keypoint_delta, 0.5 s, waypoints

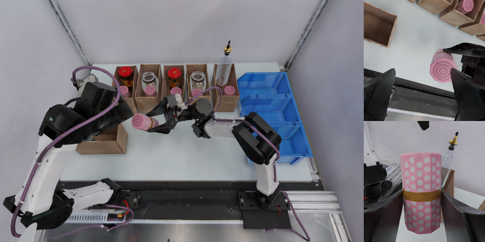R -135 693 403, -93 -22 -30, -26 -19 95, 56. L -223 603 373, -4 71 70, 88 -30 36, 86. Camera 951, -2 86 51, 100 2 0

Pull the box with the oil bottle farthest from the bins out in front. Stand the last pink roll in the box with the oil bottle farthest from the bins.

R500500500497498511503502489 L515500503550486484545516506
